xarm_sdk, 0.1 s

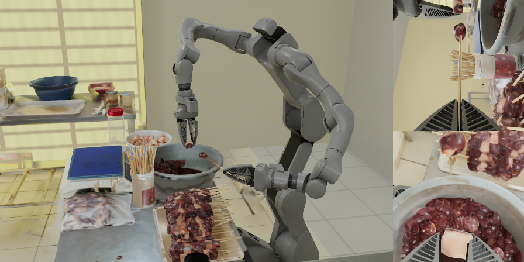R 434 101 234, -2 19 -98, 100 9 0, 33. L 384 404 225, 77 -64 -1, -1 1 -100, 2. Camera 968 1692 905, -32 -88 -34, -94 34 0
right.set_servo_cartesian([433.6, 100.7, 234.1, -180.0, -10.9, 94.9])
right.set_gripper_position(233)
left.set_servo_cartesian([384.0, 403.9, 224.8, -90.4, 0.0, -129.9])
left.set_gripper_position(16)

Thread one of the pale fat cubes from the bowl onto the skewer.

right.set_servo_cartesian([430.5, 119.3, 233.2, -180.0, -10.9, 96.8])
right.set_gripper_position(216)
left.set_servo_cartesian([384.1, 404.0, 224.7, -90.4, 0.0, -130.0])
left.set_gripper_position(0)
